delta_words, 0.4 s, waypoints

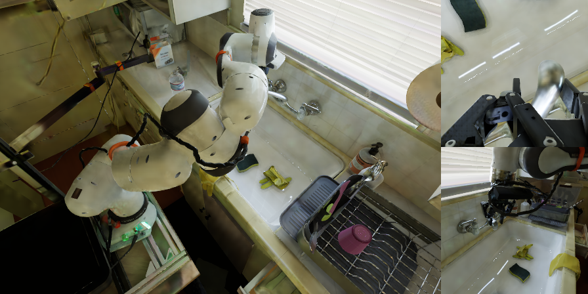R 170 641 807, 11 99 9, -13 -8 99, 49. Camera 1006, 0 79 61, 100 0 0

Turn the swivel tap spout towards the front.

R right 12 near 54 tipnear 2 ccw 21 tipright 4 close 1
